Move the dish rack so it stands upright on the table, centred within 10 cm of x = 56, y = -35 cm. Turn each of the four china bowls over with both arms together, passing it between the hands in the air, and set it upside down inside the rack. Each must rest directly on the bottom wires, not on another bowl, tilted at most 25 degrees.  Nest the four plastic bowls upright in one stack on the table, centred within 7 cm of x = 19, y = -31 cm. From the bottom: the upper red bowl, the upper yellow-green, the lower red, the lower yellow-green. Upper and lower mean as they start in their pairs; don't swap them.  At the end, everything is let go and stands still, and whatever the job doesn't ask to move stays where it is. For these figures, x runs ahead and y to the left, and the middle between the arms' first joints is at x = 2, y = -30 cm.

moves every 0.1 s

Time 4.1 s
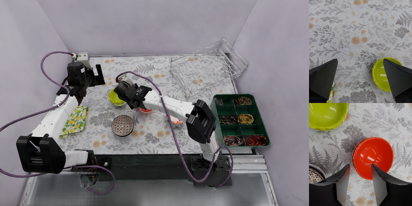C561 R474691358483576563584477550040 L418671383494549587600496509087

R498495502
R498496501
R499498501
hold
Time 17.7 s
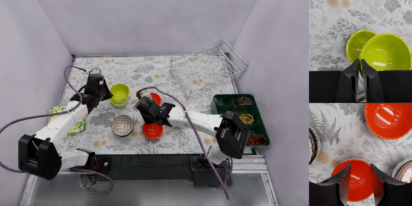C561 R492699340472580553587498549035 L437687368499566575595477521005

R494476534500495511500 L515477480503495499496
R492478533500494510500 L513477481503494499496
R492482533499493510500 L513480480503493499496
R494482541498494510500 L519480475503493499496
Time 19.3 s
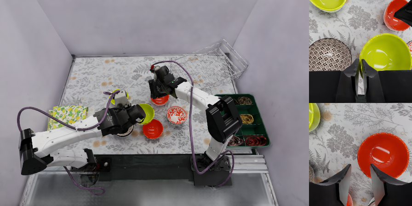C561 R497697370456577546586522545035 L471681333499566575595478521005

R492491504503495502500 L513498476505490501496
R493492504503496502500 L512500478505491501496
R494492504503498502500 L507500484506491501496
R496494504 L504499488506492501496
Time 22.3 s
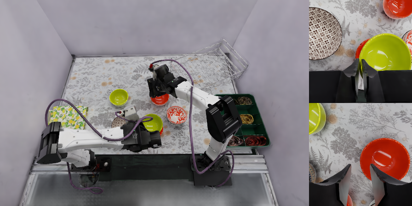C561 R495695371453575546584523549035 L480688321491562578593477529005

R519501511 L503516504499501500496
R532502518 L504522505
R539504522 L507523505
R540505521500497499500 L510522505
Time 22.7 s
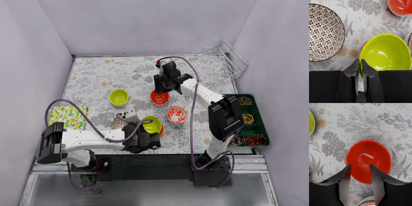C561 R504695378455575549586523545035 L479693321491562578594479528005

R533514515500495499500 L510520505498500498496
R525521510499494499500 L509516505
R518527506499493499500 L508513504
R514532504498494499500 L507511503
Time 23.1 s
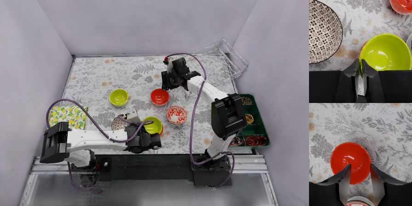C561 R513696383454573550586523546035 L480697321491562578594479528005

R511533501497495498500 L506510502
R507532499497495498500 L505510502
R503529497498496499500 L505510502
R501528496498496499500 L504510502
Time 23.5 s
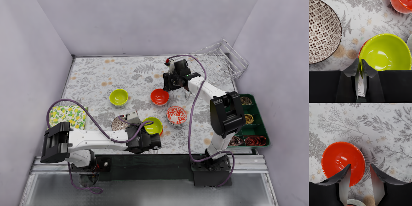C561 R515700384454574549586522547035 L480699322491562578593478528005

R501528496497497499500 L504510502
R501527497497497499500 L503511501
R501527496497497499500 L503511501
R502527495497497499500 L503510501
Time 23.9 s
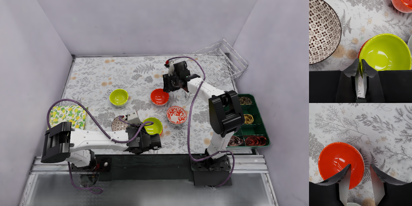C561 R515703385454574549585522547035 L480700322491562578593477528005

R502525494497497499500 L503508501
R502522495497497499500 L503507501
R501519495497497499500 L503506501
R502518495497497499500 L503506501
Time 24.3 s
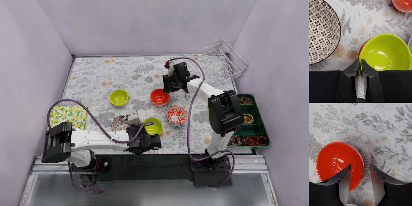C561 R515704385454573549585522547035 L481701322491562578593477528005

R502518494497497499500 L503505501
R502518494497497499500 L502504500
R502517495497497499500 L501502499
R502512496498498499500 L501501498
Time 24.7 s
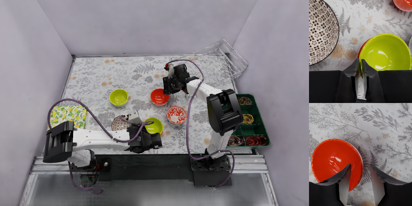C561 R515708383453575547585523548035 L481702322492563577593478528005

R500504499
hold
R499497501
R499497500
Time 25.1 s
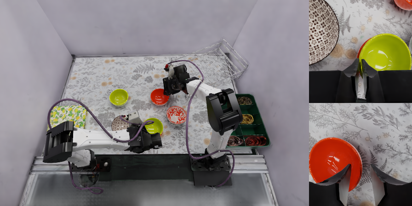C561 R515709383453575546584522549036 L481702322492563577593478528005

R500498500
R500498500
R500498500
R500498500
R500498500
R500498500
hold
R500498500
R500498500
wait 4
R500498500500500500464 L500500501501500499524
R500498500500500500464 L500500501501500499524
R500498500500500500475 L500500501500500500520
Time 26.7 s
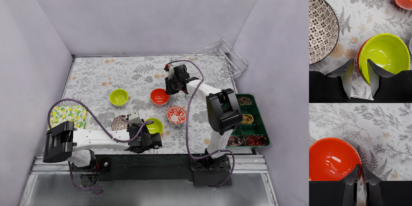C561 R515709383453575546584522549005 L481702322492563577593478528027

R500498500500500500495
R500498500500500500495
R500498500500500500495
R500498500
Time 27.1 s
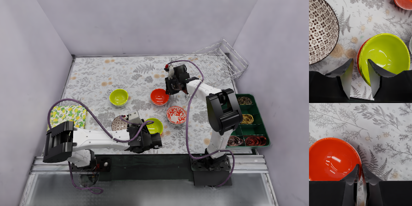C561 R515709383453576546584523549005 L481702322492563577593478528028

R499490501 L500489500
R499482501 L500479500
R499469500 L491464509
R497457501 L485449519
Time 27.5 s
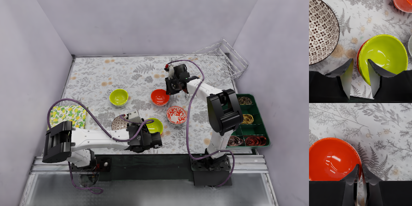C561 R516707382454577544584523549005 L481699323491563577593478529028

R495452496503498501495 L475451528501501499500
R493455488502497501495 L470460531
R494463481500496501495 L470474529500505502500
R491470472499495500495 L471486529498506504505
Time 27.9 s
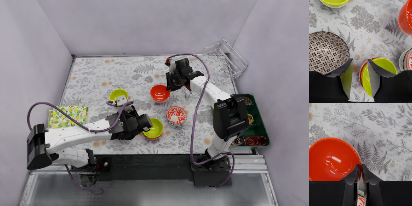C561 R516694379453575546584522550005 L470686333490562578592475531028

R488473468499494500495 L473492529498507503505
R487473467500493500495 L476492531499507502500
R487477465500493500495 L478493532499508501500
R489482463499494500495 L480493533500508500500
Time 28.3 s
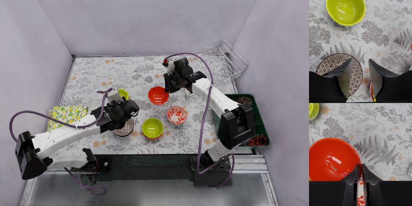C561 R512685370449574544580522556005 L458685343488563577592479532032

R490488461498494499495 L481493534500509499500
R490494459497495499495 L481495534501509498507
R491497458496496499495 L482495535501510498507
R491498459496496498495 L483494536502510498506
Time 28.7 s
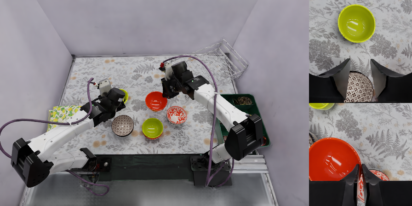C561 R508679358445573541575522562005 L447685353487564576593481532039

R492500459496497498495 L484495537503510497500
R491502460497498499495 L485498538503510497500
R492505460496498499495 L485501539503510498500
R493509464496499499495 L487505538503510498500
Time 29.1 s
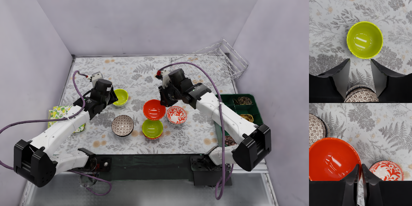C561 R505677345443573537571522567005 L438686363488565575593481531039

R493511470497500499495 L490504534504510498500
R495514476497501498495 L494502530505509497500
R495513481497501498495 L497500527505508497500
R495510487 L500498524505508497500
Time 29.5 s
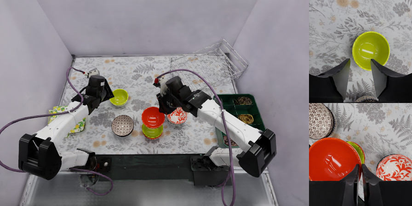C561 R504679337442574534569522569005 L432689369491566575594480529039

R497509493 L503497519505507498500
R498511496 L504497516505506498500
R498512499499502500495 L506498514505505498500
R498514499 L504501513505505498500
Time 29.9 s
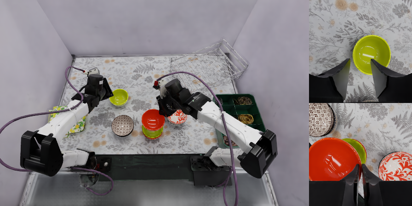C561 R504681335444575533570522568005 L432691371492565576594480526039

R496513500 L503504512504504498500
R494510501500500501495 L503504512504504498500
R493509502 L503503512505504497500
R494507502 L504500512505504497500
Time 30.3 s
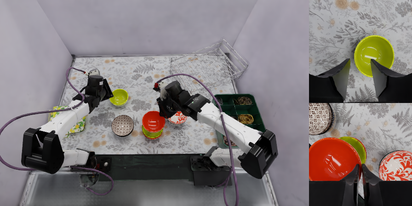C561 R505683334444576533570522568005 L431694372493566575595480526039

R494507502 L505497510505503497500
R494505502 L506494511505503498500
R494503502 L506493510505503498500
R494504502 L506494509505503498500
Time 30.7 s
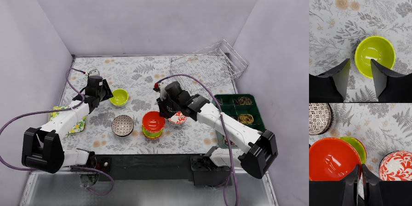C561 R504684334444576533569522568005 L430694373493565576594480526039

R494504502 L506494509504503498500
R495504502 L505495508504503498500
R497504502 L504497505502503499500
R499504502 L502497503
